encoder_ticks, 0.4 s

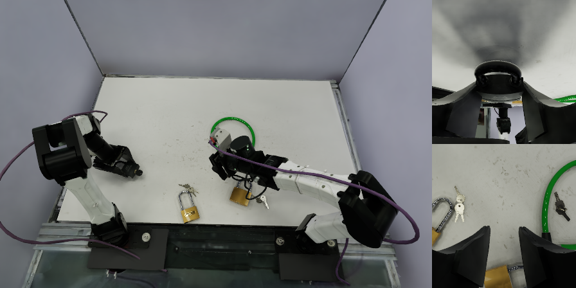R joints 50 77 41 1 -3 -2, 234 -12 121, 48 67 -57, 81 -59 0, 38. L joints 21 108 63 -58 15 -46, 249 335 30, -11 -30 -95, 94 -35 1, 54. Camera -188 -23 925, 53 2 -85, 3 -100 -1
2616,2927,2518,2059,2010,2028,38,2290,3274,2763,1388,2213,1521,54

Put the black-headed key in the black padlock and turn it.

2624,2924,2502,1976,2012,2018,38,2311,3297,2758,1437,2173,1533,44
